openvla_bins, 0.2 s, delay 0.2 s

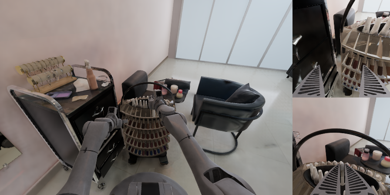R 40 0 888, -19 -26 95, 98 -12 16, 11. L -205 169 873, -1 10 99, 100 2 1, 119. Base. Camera 1314, 1 -83 -55

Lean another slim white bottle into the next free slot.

128 128 128 128 128 128 9 128 128 128 128 128 128 253 128 128 128
